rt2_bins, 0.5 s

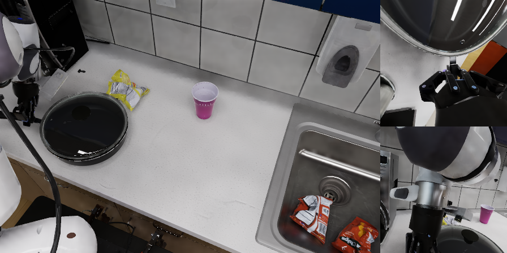R 374 420 78, -31 14 -94, -91 -34 25, 26. Camera -6 -304 873, 56 23 -80, 38 -93 0

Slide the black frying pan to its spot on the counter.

0 131 71 128 128 128 128 255
